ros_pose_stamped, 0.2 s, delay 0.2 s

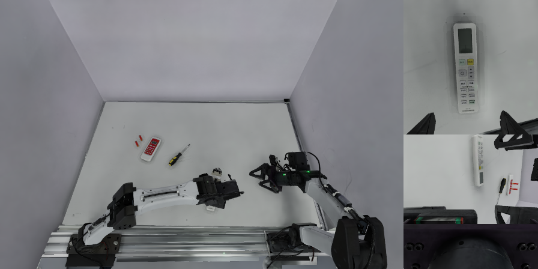R 233 -267 110, 25 73 -63, 22 60 77, 85. L 163 -72 96, 30 -9 -95, -26 -97 1, 69. Camera -116 -25 964, 56 -1 -83, -1 -100 0
right_pose: {position: {x: 0.2326, y: -0.2673, z: 0.1101}, orientation: {x: 0.154, y: 0.891, z: 0.422, w: 0.068}}
right_gripper: {position: 0.0853}
left_pose: {position: {x: 0.1626, y: -0.0721, z: 0.0957}, orientation: {x: 0.979, y: -0.129, z: 0.156, w: 0.028}}
left_gripper: {position: 0.0689}

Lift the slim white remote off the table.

right_pose: {position: {x: 0.2327, y: -0.2673, z: 0.1100}, orientation: {x: 0.154, y: 0.891, z: 0.423, w: 0.067}}
right_gripper: {position: 0.0851}
left_pose: {position: {x: 0.1626, y: -0.0715, z: 0.0895}, orientation: {x: 0.978, y: -0.127, z: 0.163, w: 0.016}}
left_gripper: {position: 0.0682}
